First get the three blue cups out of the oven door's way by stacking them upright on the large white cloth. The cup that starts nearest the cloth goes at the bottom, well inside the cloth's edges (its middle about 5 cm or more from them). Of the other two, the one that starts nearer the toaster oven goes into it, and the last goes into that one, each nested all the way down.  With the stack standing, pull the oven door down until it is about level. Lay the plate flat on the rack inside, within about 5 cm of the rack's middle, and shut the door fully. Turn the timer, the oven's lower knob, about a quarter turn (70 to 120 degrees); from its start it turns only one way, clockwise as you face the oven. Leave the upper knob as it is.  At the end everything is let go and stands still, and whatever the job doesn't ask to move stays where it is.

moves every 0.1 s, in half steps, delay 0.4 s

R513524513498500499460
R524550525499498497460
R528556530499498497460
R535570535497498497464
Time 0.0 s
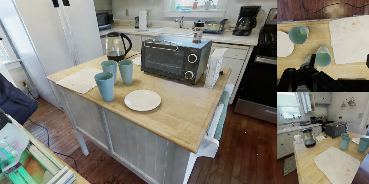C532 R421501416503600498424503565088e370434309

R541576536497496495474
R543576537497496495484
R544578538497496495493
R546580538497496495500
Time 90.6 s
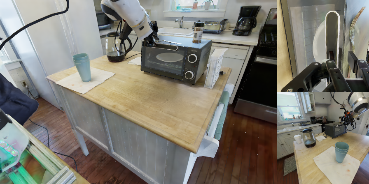C532 R522545450548563561539422550030e410450365

R500516506
R500516506
R500516506
R483494486501502503500
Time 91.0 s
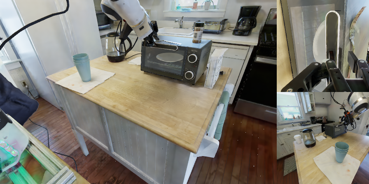C532 R522545450548563561539423550030e409449364

R469472467505502504500
R479478441517506506528
R487488418527508507528
R494498410530506506526
R507512410530502504517
R513520416530502504507
R514524425530502504500
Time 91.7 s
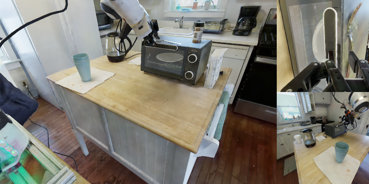C532 R523543446550561562543421544042e410448362

R517530430533502502500
R522536433533504502500
R525542437531506502500
R532552441531506502500
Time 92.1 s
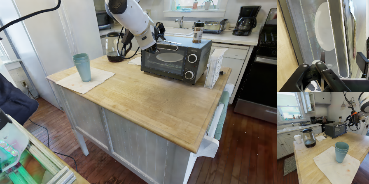C532 R528546433551553568547417530058e412446357

R536558447532506500500
R539560452530506499500
R542566455528508499500
R547568461528508499500
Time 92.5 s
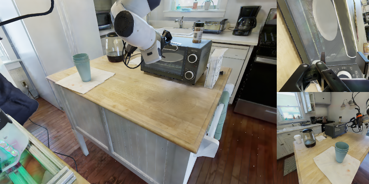C532 R534552423552543574550415514058e418448355

R549566468528510499500
R550564474526508498500
R548560482525508500500
R544554489523508499500
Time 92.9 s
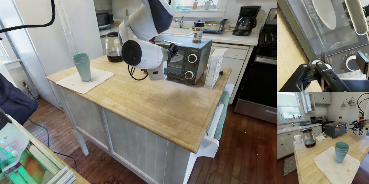C532 R541561415555533577553415499058e426455357

R539544492521506501500
R531534495517506499500
R527524496515504499500
R522516497513504498500
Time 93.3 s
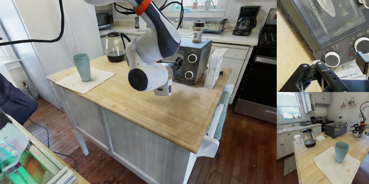C532 R547571411558524578553416487058e434463359

R518512497513504498500
R516510497513504500500
R514510496511504499500e521518488
R515510494511504499500e520518485
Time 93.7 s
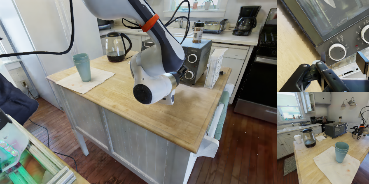C532 R551577410559520579553417482058e439470360

R512506496511504497500
R510502495508504496500
R505498497506504496500
R502496501506502496500
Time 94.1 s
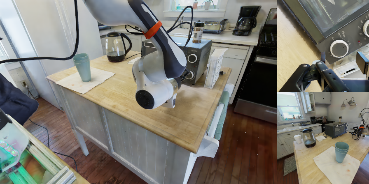C532 R553579409559518579554419478058e442473359

R499494502506502496500
R500494500505502497500
R501496498
hold
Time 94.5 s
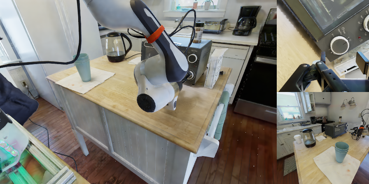C532 R554580409560517578554419476058e443474358

hold
hold
hold
hold
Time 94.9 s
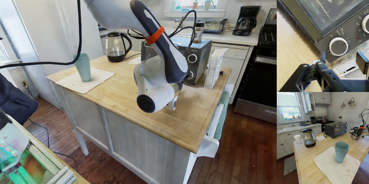C532 R554579409560515578554420474058e444474358

hold
hold
hold
hold
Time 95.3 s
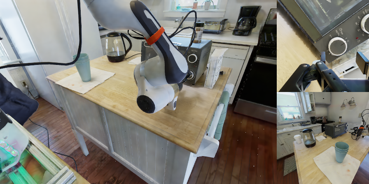C532 R554579409561514578553419474058e444474358

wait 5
R510500516
R524500531
R522500528
R531506533
R536514533
R537520533
R535520535
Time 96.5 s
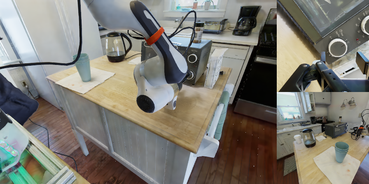C532 R555578411560513579552419473058e444475358

R532520531e513530504
R531520527e514526502
R530518525
R530516518
